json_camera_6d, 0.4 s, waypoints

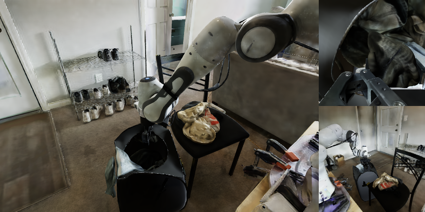R -58 176 899, -2 84 55, -17 54 -83, 63. Camera 470, 1 -83 -55
{"arm": {"position": [-0.058, 0.176, 0.899], "rotation": [0.986, 0.111, -0.125, -0.166, 0.538, -0.827], "gripper": 0.063}}

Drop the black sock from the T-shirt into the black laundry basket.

{"arm": {"position": [-0.063, 0.210, 0.921], "rotation": [0.987, 0.089, -0.133, -0.160, 0.550, -0.820], "gripper": 0.023}}
